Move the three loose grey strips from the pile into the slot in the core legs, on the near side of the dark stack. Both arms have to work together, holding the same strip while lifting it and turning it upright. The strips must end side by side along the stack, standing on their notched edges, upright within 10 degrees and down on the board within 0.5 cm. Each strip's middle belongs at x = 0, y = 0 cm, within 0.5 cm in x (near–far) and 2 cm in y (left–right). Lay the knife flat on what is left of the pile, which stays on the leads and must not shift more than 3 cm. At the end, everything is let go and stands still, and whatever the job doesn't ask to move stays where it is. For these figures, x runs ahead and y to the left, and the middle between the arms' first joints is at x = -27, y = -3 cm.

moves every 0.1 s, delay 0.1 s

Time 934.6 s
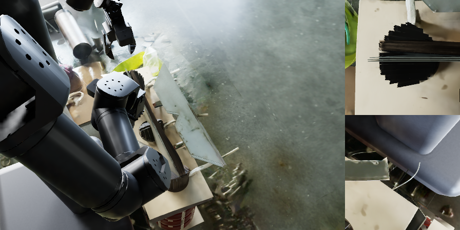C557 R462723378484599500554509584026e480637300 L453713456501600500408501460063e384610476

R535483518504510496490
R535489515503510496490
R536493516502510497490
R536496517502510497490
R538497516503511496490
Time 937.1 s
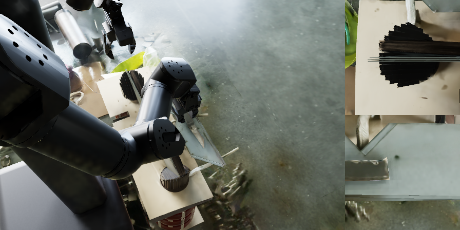C557 R514731400507599515590488542026e480635321 L453713456501600500408501460063e384610476

R503499501e506497501
R504498500
R503498500
R503498500
R503499500
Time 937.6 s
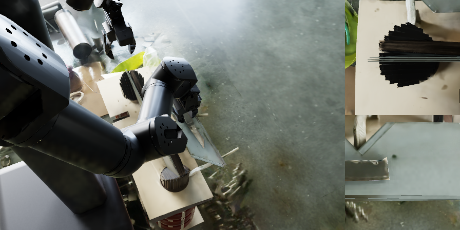C557 R513732400506599516590488542026e481635322 L453713456501600500408501460063e384610476

R503499500
R502499500
hold
hold
hold
R501500501500500500517
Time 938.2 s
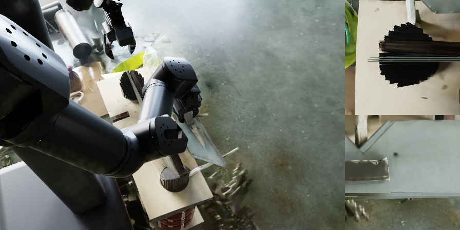C557 R514732400507599516590487542026e482635322 L453713456501600500408501460063e384610476

R500500501500500500517
R500500500500500500515
R499500501500500500507
hold
hold
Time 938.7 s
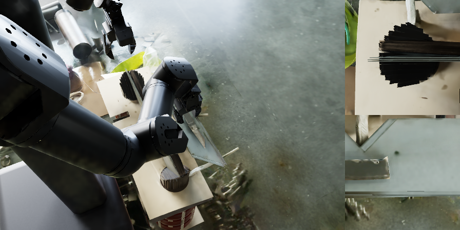C557 R514731400507599516590487541042e482635322 L453713456501600500408501460063e384610476

hold
hold
R499494500
R497488499
R497477495
R499469489
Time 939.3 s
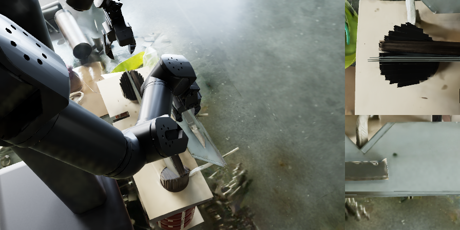C557 R513728400507599515590487541042e483634320 L453713456501600500408501460063e384610476

R504469482
R507473477
R508483480
R505490488
R503493491
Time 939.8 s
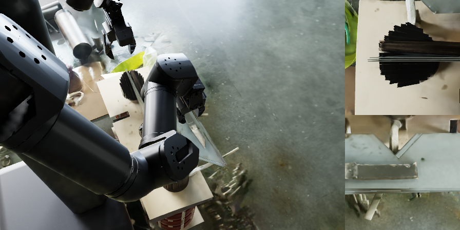C557 R516716390507599515590487541042e488632308 L453713456501600500408501460063e384610476

R504495492
R503496493
R502496493
R503496493
R503496493e506495493
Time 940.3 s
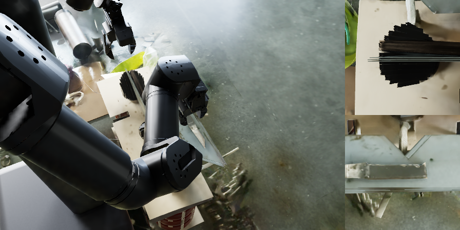C557 R517714387507599516590487541042e489631304 L453713456501600500408501460063e384610476

R502497495
R501498498
hold
hold
hold
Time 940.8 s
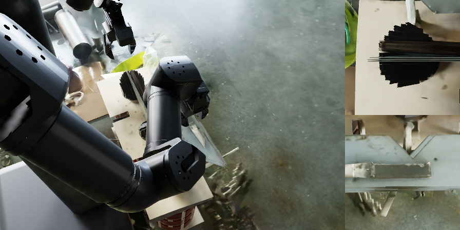C557 R518713386507598516590487541042e490630302 L453713456501600500408501460063e384610476

hold
hold
hold
hold
hold
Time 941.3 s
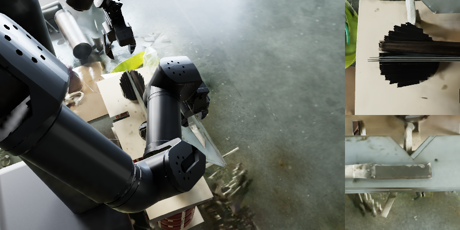C557 R517713385507599516590487541042e490630302 L453713456501600500408501460063e384610476

hold
hold
hold
hold
hold
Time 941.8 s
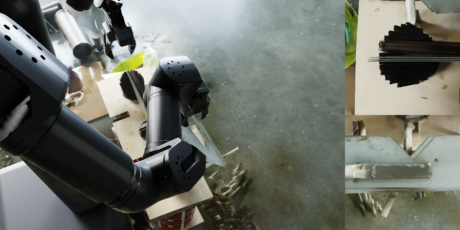C557 R517713385507599516590487541042e490630302 L453713456501600500408501460063e384610476

done
